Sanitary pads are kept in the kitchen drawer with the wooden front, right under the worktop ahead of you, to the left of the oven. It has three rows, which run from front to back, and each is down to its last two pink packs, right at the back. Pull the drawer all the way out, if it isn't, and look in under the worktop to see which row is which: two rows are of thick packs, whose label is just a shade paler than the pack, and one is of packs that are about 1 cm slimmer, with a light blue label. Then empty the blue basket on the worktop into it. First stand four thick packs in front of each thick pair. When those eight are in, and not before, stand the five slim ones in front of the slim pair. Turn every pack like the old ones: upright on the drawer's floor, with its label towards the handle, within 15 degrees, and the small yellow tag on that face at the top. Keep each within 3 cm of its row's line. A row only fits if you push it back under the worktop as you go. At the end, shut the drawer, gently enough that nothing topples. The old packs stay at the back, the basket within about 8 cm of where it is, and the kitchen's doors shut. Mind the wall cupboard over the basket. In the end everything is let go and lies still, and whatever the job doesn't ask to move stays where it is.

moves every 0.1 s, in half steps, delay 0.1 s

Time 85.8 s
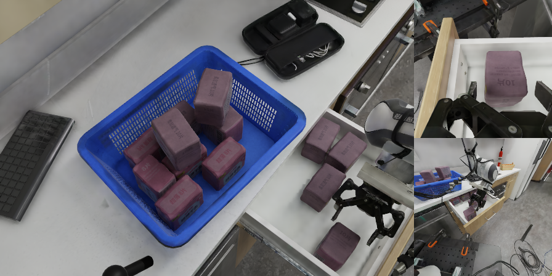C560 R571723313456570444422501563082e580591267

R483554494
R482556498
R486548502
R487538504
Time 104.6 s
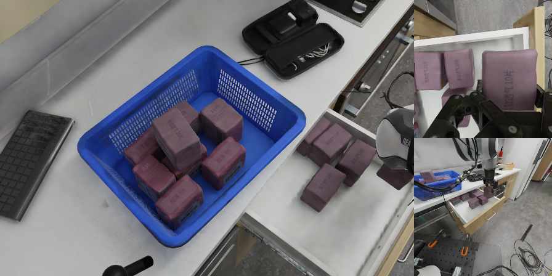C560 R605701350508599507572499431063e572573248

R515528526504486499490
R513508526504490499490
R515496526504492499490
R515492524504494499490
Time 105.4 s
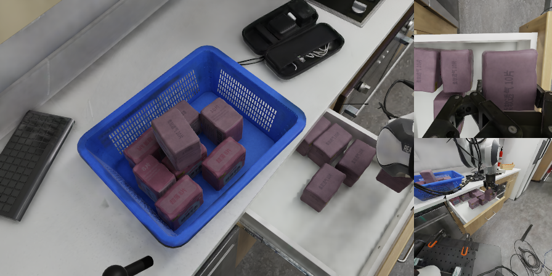C560 R606707351508599509577500437063e575576251

R503502508
R498502504
R496500501
hold
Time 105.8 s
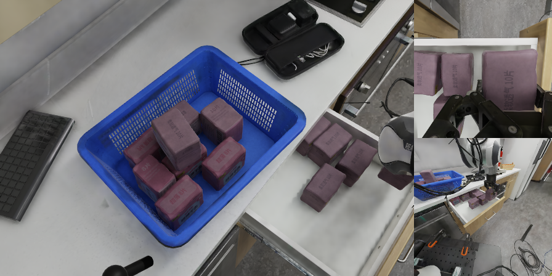C560 R607707353508599510578500437063e576577252

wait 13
R497510496
R495522495498502502490
R495542495
R493560495498502504490
R494580497
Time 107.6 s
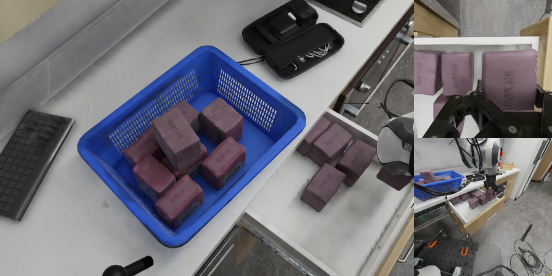C560 R607708353507599509578500437063e577577253

R496594499e544546536
R500600502e545552540
R499602504
R503596506
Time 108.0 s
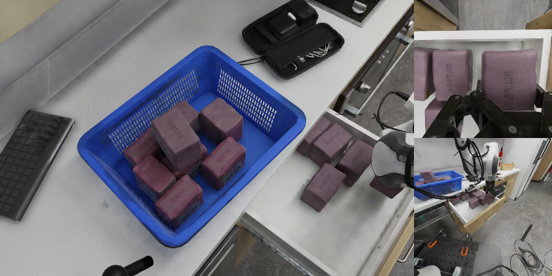C560 R606719351506599508578500437063e580582257

R505588509
R495574522
R484564530
R473546539
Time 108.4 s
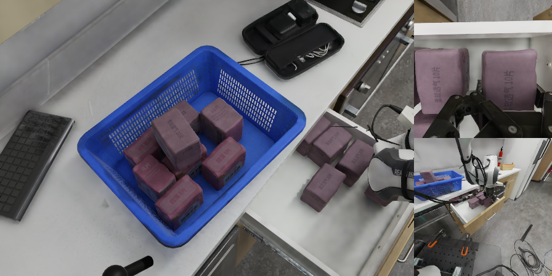C560 R605730351505599508577501437063e584587261

R471530541
R480520532
R493516521
R503516510
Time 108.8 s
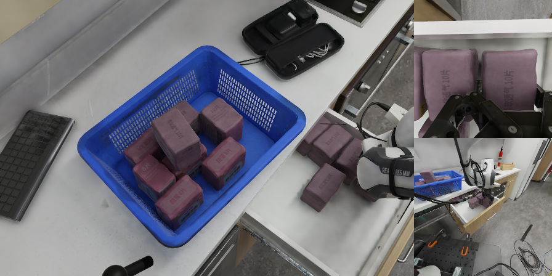C560 R601733355505599509577502437063e583590265

R507516507
R505518505
R503518504
R501516504
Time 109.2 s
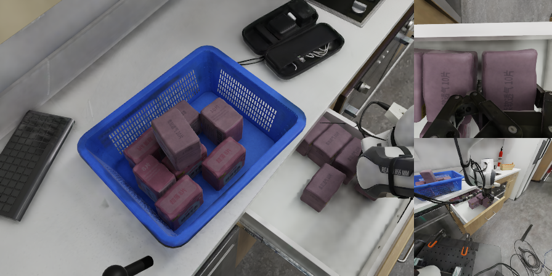C560 R601733356506599509577501437063e583590265

R501512504
R501506504
R500506500
R498504498
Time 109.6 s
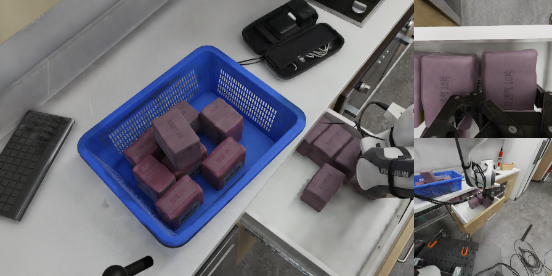C560 R601734357506599509577501437063e583592266

R499504496
R499504496
R499504496
R499504496
R499504496500500500514
R499504496500500500513
R499502496500500500513
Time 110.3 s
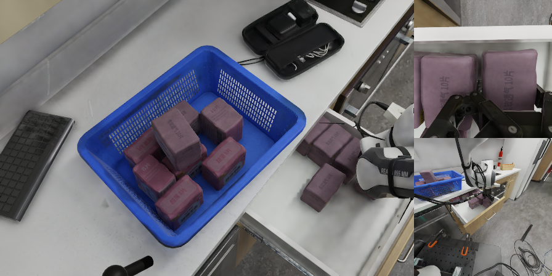C560 R601735357507599509577501437066e584592266

R498500498500500500508
R498472502
R498450504
R494420501502502500500
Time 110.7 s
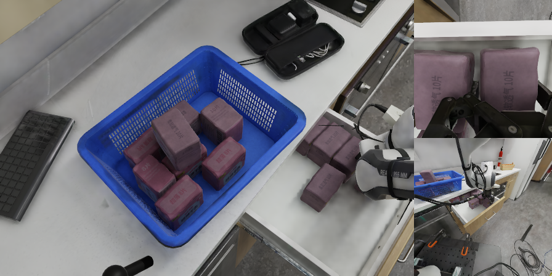C560 R601736356506599509577500437076e583592266

R488396497500504500500
R468364496498516500505
R448340493498528500505
R420332498498546498500
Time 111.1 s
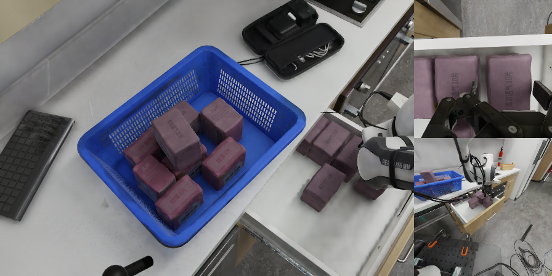C560 R601725360508599510575501434079e580587263

R402332498497558496500
R381344497495566495500
R371354500495572495500
R367366501494576497500
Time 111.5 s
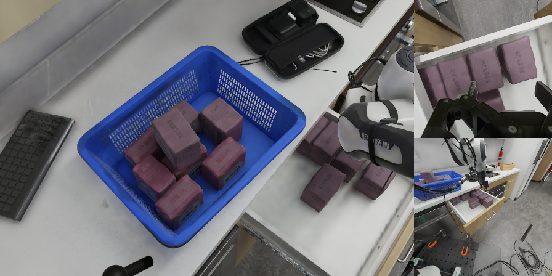C560 R587703364513599507553499415082e569578258

R367376503496578498500
R363386501496576499500
R359394498496574501500
R352402491496572503500
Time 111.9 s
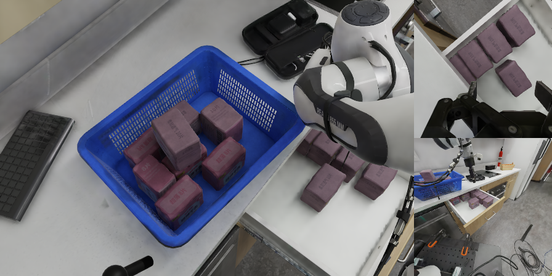C560 R566685366517599501517498402082e559574255

R347406485497570506500
R342414478497566508500
R340418472497564508500
R337424467499560508500
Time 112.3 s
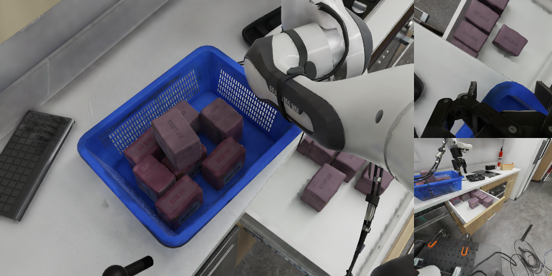C560 R542674366515599496482498402082e552574256

R335430463499560508500
R332438457501558510500
R332444455503558510500
R333454451503556510500
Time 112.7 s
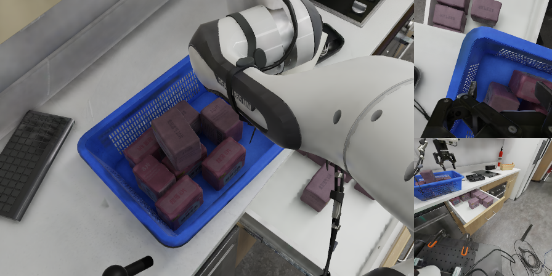C560 R516665363510599494453500412082e546574255

R333458447505556511500
R344468444505552511500
R354474445507550511500
R379484454507542509500
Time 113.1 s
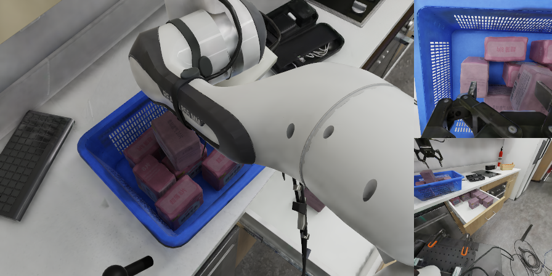C560 R490662357505600496431500428082e541574255

R400492463509534509500
R433504473507524507500
R460514481505516507500
R484514486501510504500
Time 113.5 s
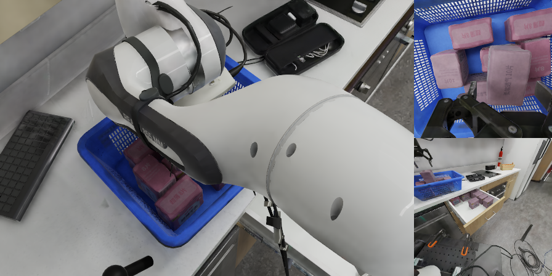C560 R475661353502600499419501441082e537574254

R495510489501504504500
R499504492
R499500492
R499498492
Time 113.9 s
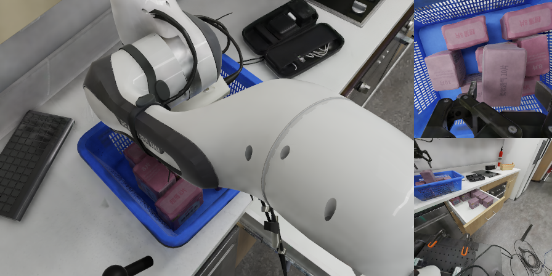C560 R473663353501600500418501443082e537574253

R501498490
R501498490
R503496490
R503494490
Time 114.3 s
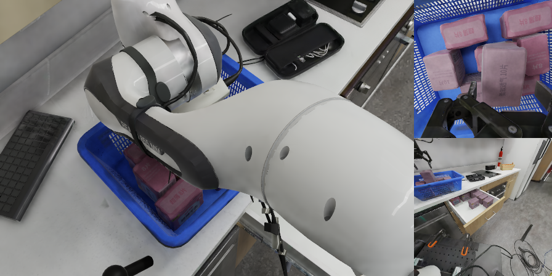C560 R473663353500600500417500444082e537574253

R503492492
R503494494
R502496496
hold
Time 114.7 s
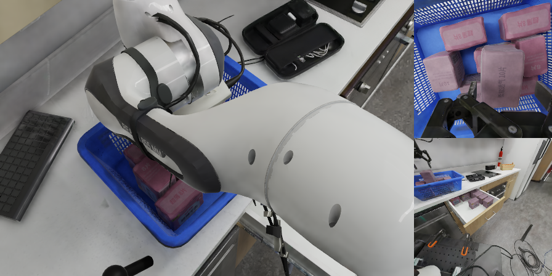C560 R473662351500600500417500444082e537573252

hold
hold
hold
hold
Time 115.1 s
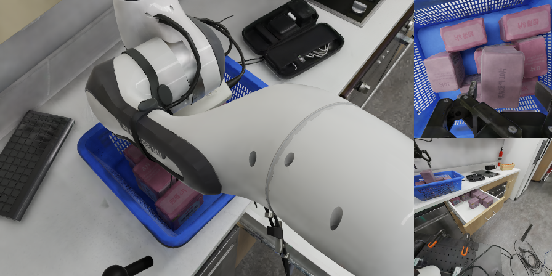C560 R474662351500600500418500443082e537573252

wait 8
R498508504
R498516504498502500500
R498528504
R498536504
R499544504
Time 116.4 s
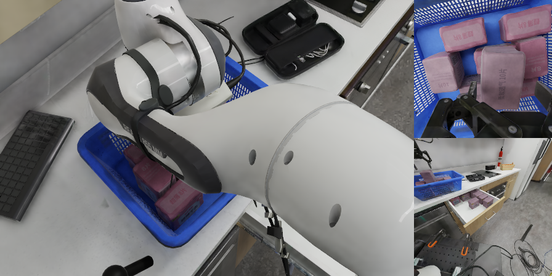C560 R474664351500600500418500443082e537573252

R500546502
R502544502
R504542502
R505532505
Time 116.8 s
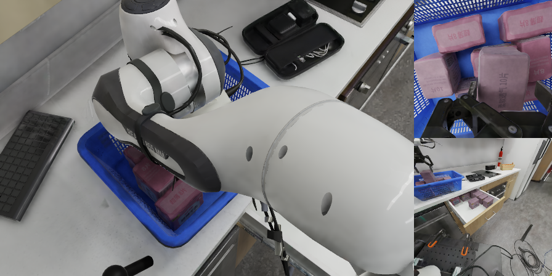C560 R473670351498600499418498443082e537574254

R507522505502504496500
R509512505502504496500
R509508505504504497500
R509504505504504497460
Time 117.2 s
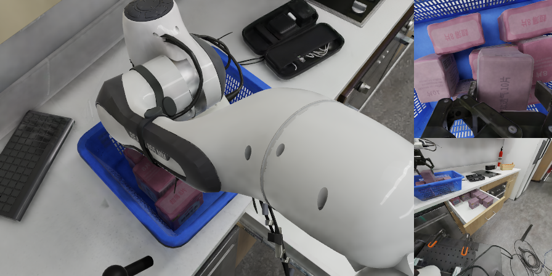C560 R472673351498600498418497443082e537575255

R508502503503504494460
R508500501503504494460
R506498501502502496460
R508480499501500496460
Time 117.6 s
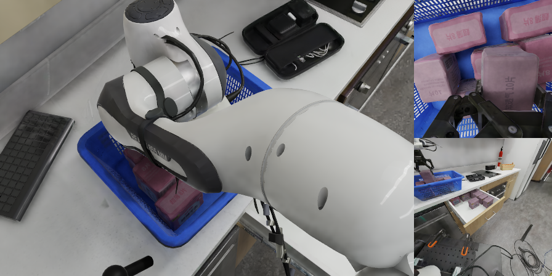C560 R473673352498600499417498444065e537575255

R514460498501498496460
R545440492501482496460
R577422483501468496460
R621418469499448496490
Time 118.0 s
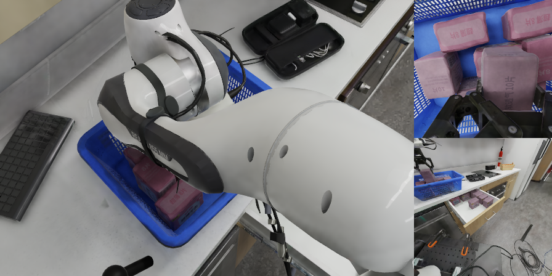C560 R475670353499600501419499441064e538573253

R649422452496436498490
R667436440495428495490
R672448431495424495490
R672460429495422495490
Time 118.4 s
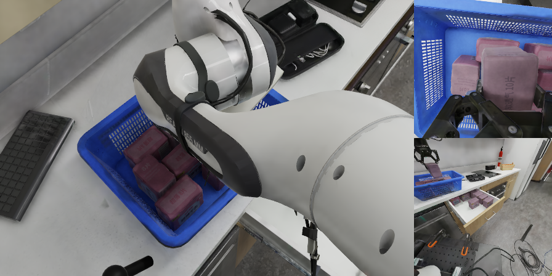C560 R492661352499600501437500422064e542568245

R670466429496422498490
R670478429496420498490
R668484430496420498490
R666502434496418498490
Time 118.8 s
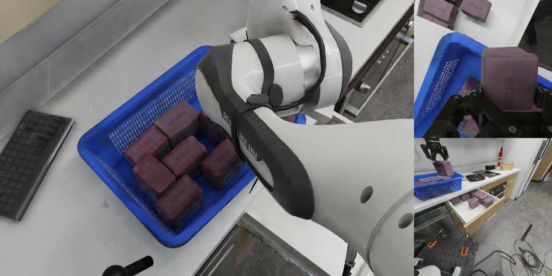C560 R523657345502600500476500403064e545564231

R659516441498418500490
R649542450500418502490
R642564461501418504490
R629592472501420504490
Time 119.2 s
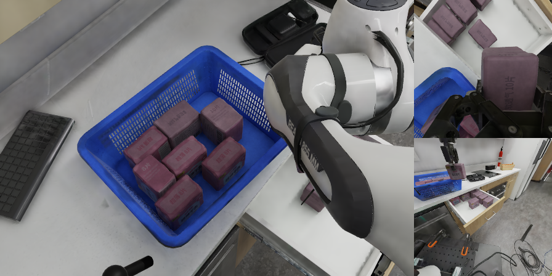C560 R549661338503600498517498401064e546562224

R618610479501424504490
R604628489501428504490
R595642498501430504490
R584650507499436504490
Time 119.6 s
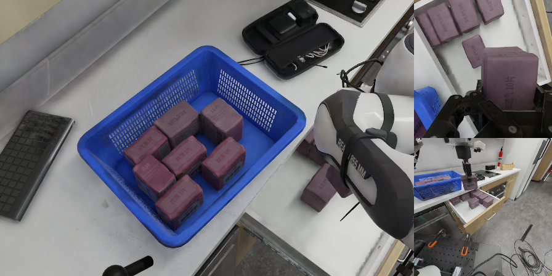C560 R568678334502600500551499414064e550563226

R575652511499442504490
R559636515498452502490
R546620516498462502490
R528590518500474500490
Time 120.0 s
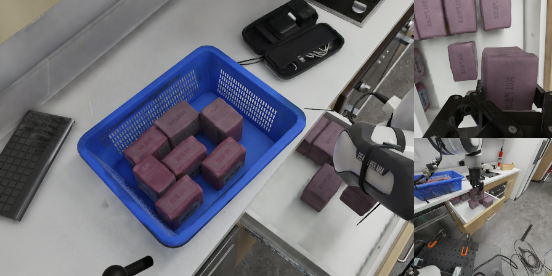C560 R580700333500600500571500430064e556566238

R514564518500482500490
R508534519500488500490
R504512519500492500490
R504500519502494500490
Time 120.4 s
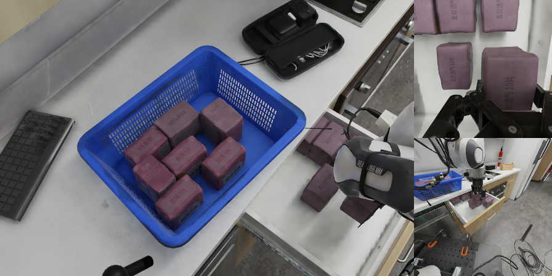C560 R582710333499600499576500435064e560569246

R506496519
R504496517
R504496515
R502498512
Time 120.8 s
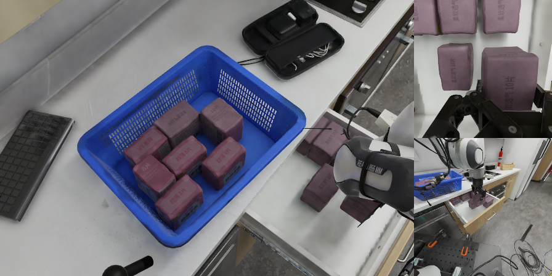C560 R582710334500600500577500436064e560569246

R503500510
R501502504
hold
hold
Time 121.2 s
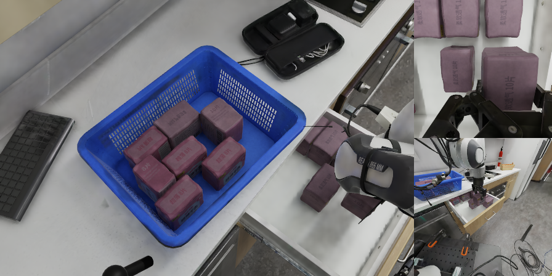C560 R583710335500600501578501437064e561570247

hold
R496498498
R496498498
R496498498
R496498498
R496498498
R498498498
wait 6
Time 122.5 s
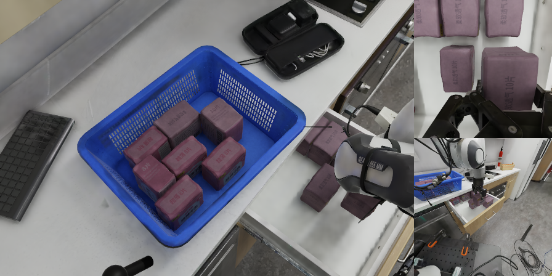C560 R583710335499600500578500437064e561570247

R502510498498502498490
R505522495
R507544495499502496490
R507566495499504496490
R506586499
R507596505
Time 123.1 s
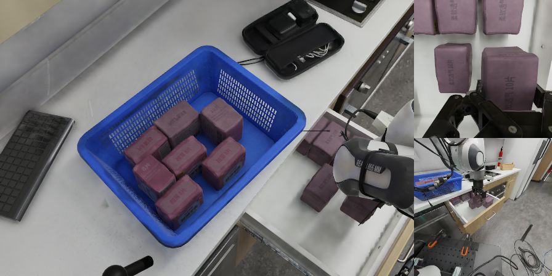C560 R583714333500600497578498438064e562571249

R507598507
R509596509504502497490e541548560
R499582520504502497490e535546555
R488568531504504497490
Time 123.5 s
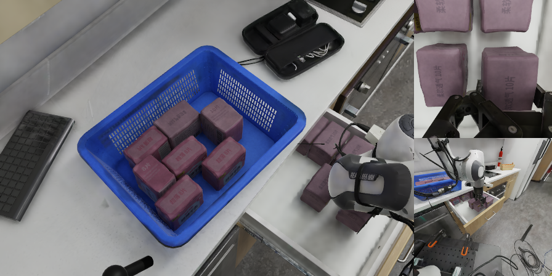C560 R583725332501600496578497437064e565576256

R468546544506504499490
R451530556506502499490
R440518563506502499490
R431514566506502499490
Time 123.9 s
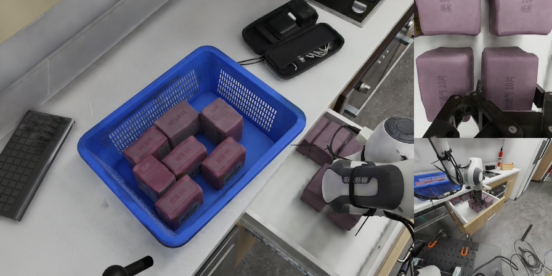C560 R580732335501600496578497437064e568580261

R432512562
R436514556
R448514546
R459514539
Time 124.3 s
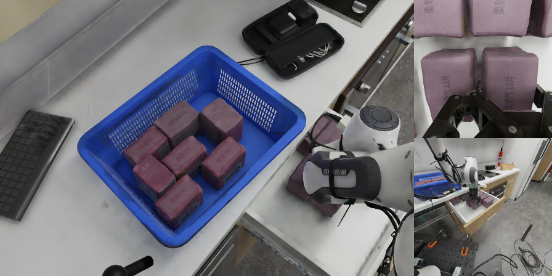C560 R570732344501600499578499437064e564582265

R475514525
R486514514
R493514507
R498514504
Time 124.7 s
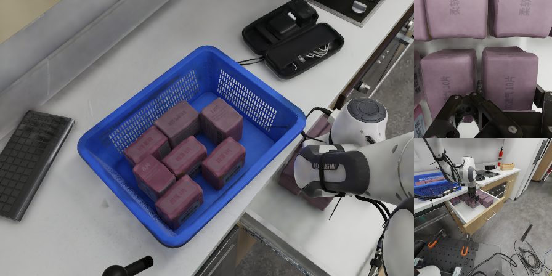C560 R565732349501600499578499437064e563584267

R498514502
R496512501
R498508502
R500504502
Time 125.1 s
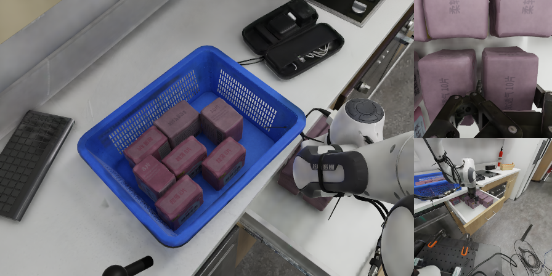C560 R565734349501600499577498436064e563585268

hold
R504498501
R504498501
hold
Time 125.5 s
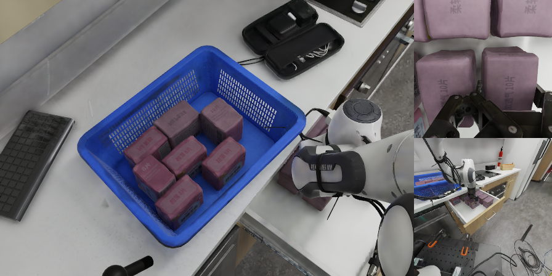C560 R565734349502600498577498436064e563585269

hold
hold
hold
R500498500500500500514
R500498500500500500513
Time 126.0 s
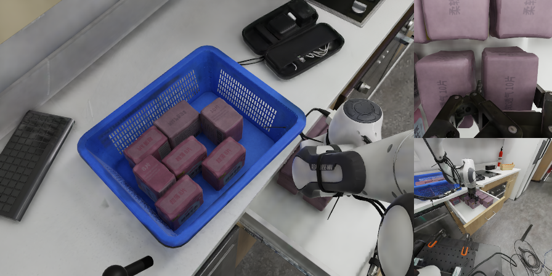C560 R565734349502600498577498436064e563585269

R500498500500500500513
R500496500500500500508
R500478500
R498458498
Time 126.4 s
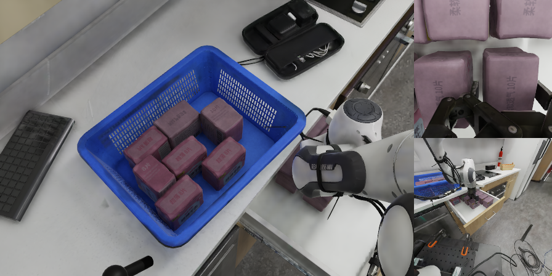C560 R565734349502600499577498436077e562585268

R499426496
R497400492
R495362479498498504505
R494336467497498506505
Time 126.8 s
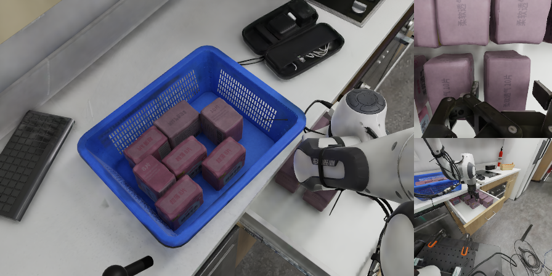C560 R566728351503600500577497436077e562583266

R501322446499496508500
R508318424499496510500
R503326410498494512500
R498336401498494512500
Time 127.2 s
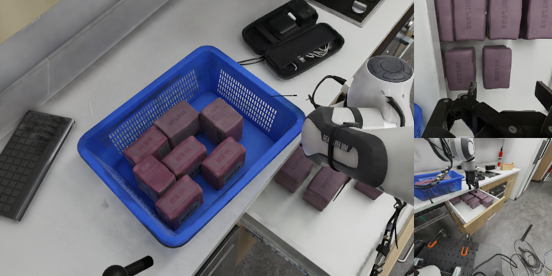C560 R567701349501600500577499436082e558571250

R475360414496492514500
R454380430496490514500
R420410464494488515500
R396432491492488515500
